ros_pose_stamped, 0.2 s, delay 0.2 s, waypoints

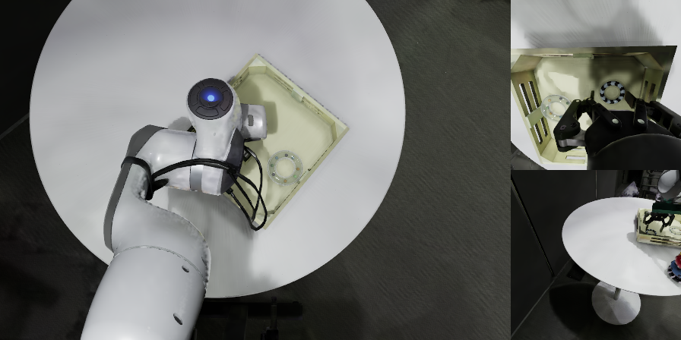R 661 -9 26, -3 -1 -100, 64 77 -3, 73. Camera 496 -78 963, 12 0 -99, 4 -100 0
pose: {position: {x: 0.6612, y: -0.0086, z: 0.0262}, orientation: {x: -0.339, y: -0.941, z: 0.012, w: 0.013}}
gripper: {position: 0.0732}

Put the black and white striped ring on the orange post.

pose: {position: {x: 0.6686, y: -0.0050, z: 0.0141}, orientation: {x: -0.340, y: -0.940, z: -0.001, w: 0.002}}
gripper: {position: 0.0729}
